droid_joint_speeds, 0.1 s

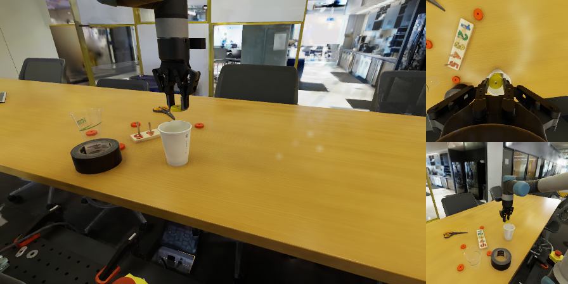R joints -204 -91 109 -107 -90 -19, 478 -64 167, 0 0 -100, -9 -100 0, 34. Camera 0 -362 324, 83 34 -44, 38 -93 0

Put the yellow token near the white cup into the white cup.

[-0.07, -0.16, 0.04, 0.11, 0.00, -0.07, 1.00]
